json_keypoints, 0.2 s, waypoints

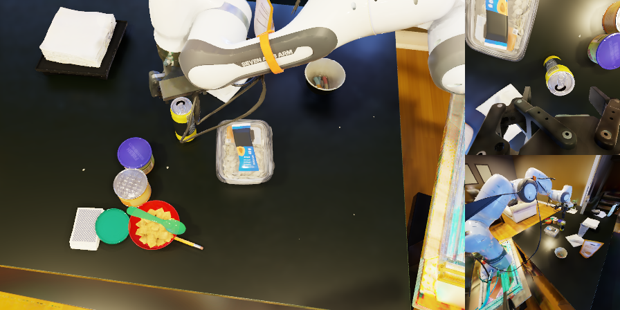R 768 103 197, 4 -2 -100, 78 63 1, 88. Camera 463 601 1011, 16 -43 -89, -93 -36 1
{"arm": {"points": [763.3, 106.3, 316.6, 725.8, 69.7, 196.0, 809.7, 137.0, 197.5]}}

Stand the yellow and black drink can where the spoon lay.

{"arm": {"points": [776.8, 109.8, 315.5, 737.8, 71.0, 196.2, 823.1, 135.9, 195.4]}}
